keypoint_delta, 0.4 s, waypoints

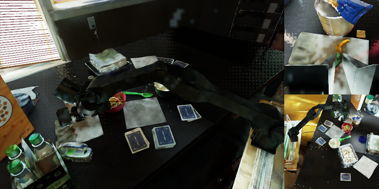R -264 459 477, -48 73 49, 80 14 58, 9. Camera 503, -3 61 79, 100 6 0

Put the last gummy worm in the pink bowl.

R557455551531534469517528466
